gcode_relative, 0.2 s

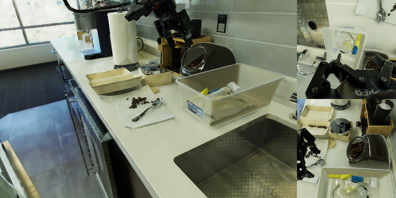R 601 -58 234, 28 -29 -91, 28 94 -22, 87. Camera 79 -440 377, 61 65 -45, 70 -71 -6

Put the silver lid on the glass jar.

G91 G1 X37.2 Y31.7 Z-2.2 A-0.9 B-4.0 C0.0 S87.4
